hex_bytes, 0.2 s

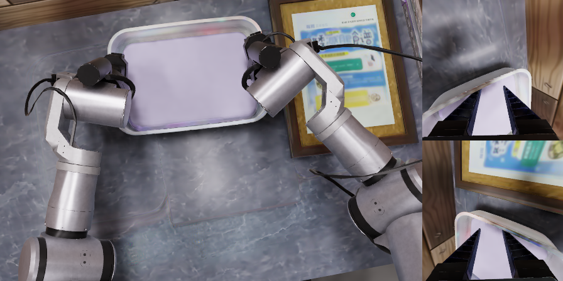R 94 944 292, -4 91 42, 31 41 -86, 52. L -203 946 253, -6 91 41, 10 -41 91, 51. Camera 1011, 0 99 11, 100 0 0

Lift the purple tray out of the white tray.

7EE81B8467FF7FC7FC8307FE7E4832800800800840
